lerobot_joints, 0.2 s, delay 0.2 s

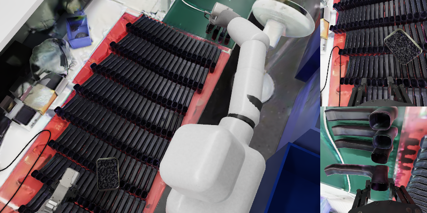R joints 56 76 -102 -35 -117 -20 -29, 301 -814 86, 23 -35 -91, -6 93 -37, 35. L joints -80 70 86 -107 -34 21 -52, 431 175 257, 23 -57 -79, -97 -4 -26, 42. Camera 53 208 1379, 19 -36 -91, -89 -46 0
{"right_j1.pos": 56.4, "right_j2.pos": 76.2, "right_j3.pos": -101.5, "right_j4.pos": -35.5, "right_j5.pos": -116.8, "right_j6.pos": -20.1, "right_j7.pos": -29.4, "right_grip.pos": 48, "left_j1.pos": -80.1, "left_j2.pos": 70.0, "left_j3.pos": 85.9, "left_j4.pos": -106.8, "left_j5.pos": -34.0, "left_j6.pos": 21.2, "left_j7.pos": -52.3, "left_grip.pos": 58}

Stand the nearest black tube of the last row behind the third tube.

{"right_j1.pos": 50.0, "right_j2.pos": 69.9, "right_j3.pos": -102.0, "right_j4.pos": -26.4, "right_j5.pos": -112.5, "right_j6.pos": -15.6, "right_j7.pos": -29.6, "right_grip.pos": 0, "left_j1.pos": -80.1, "left_j2.pos": 70.0, "left_j3.pos": 85.9, "left_j4.pos": -106.8, "left_j5.pos": -34.0, "left_j6.pos": 21.2, "left_j7.pos": -52.3, "left_grip.pos": 58}
